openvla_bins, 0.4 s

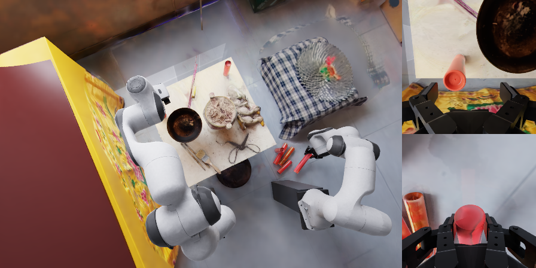R 841 165 1693, -18 38 91, 82 57 -8, 35. L -218 -121 1071, 2 15 99, 44 88 -14, 85. Camera 1285, -1 -12 -99

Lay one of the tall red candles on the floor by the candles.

128 129 133 129 129 128 1 125 127 130 128 128 127 255
